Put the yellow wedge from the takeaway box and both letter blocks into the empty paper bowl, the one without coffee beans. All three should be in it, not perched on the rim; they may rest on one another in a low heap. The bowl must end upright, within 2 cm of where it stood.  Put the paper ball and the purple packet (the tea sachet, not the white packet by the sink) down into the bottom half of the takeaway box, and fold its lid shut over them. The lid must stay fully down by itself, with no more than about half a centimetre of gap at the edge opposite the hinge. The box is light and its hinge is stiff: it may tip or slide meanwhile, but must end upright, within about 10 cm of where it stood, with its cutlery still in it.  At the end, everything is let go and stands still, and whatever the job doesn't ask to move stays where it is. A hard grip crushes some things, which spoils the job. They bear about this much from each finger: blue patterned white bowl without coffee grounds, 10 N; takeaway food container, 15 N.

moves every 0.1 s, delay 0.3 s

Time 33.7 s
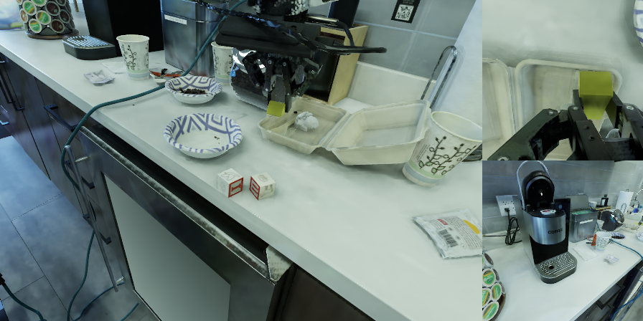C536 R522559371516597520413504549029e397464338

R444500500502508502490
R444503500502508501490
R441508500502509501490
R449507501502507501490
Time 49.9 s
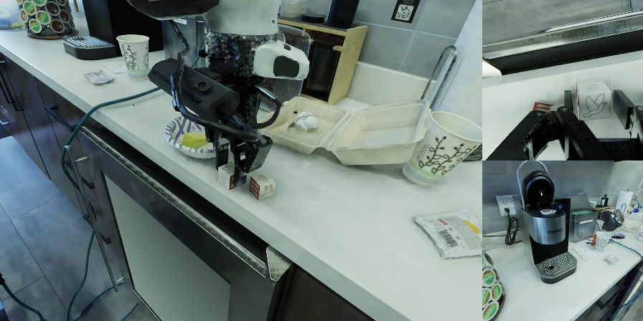C536 R500578339499600500440500580046e393459336

R499500500500500500460
R499500500500500500460
R499500499500500500460
R499500499500500500465
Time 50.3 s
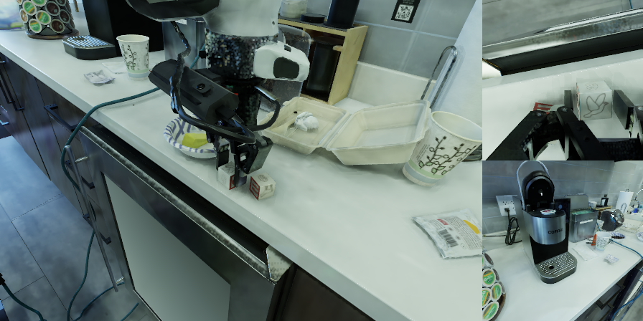C536 R501578339499600500440499580045e393459336

R499500499500500500469
R499500499500500500469
R499500500500500500469
hold
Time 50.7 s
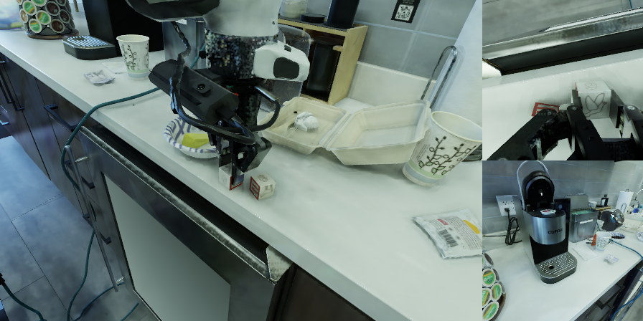C536 R501578339500600501441499580031e393459336

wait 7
R498480501500498500490
R498461502499496500490
R494444516499493500490
R489433529500490501490
R485449541500489501490
R484470546499489502490
R483492545499490502490
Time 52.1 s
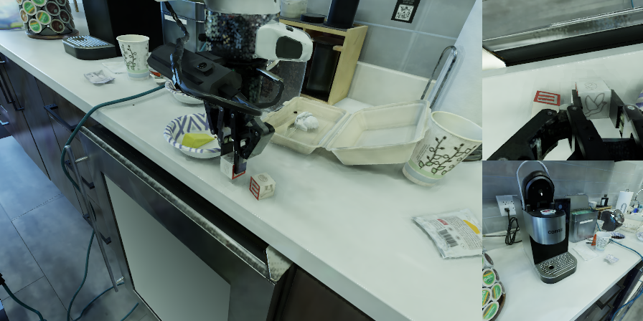C536 R501570341501600500438500579031e391457336

R485503531498493503490
R486512526498494503490
R489516522498495502490
R492518522498495501490
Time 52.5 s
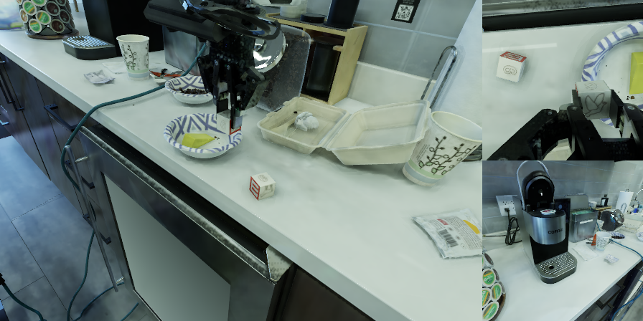C536 R498561355502600502431500572031e386453338

R496516519498496500490
R498516515499497500490
R500515510
R501514507499498500490
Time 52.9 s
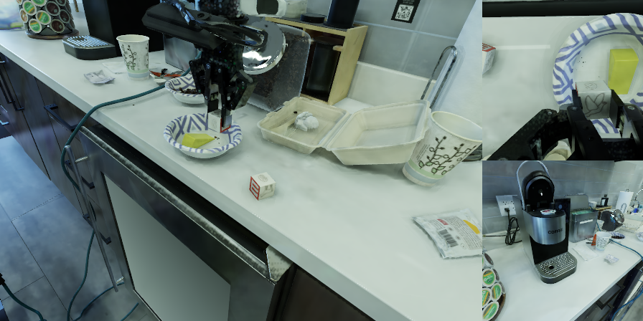C536 R494565363500600501427499568031e386453340

R502511505
R502510504
R503509502
R503509501
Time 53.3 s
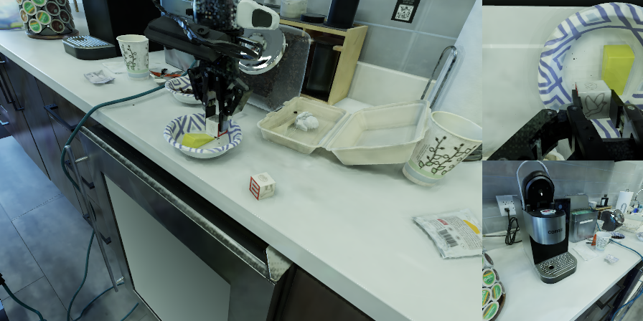C536 R493570367499600501425499567031e387455341

R503509500
R503508500
R503506501
R502505501
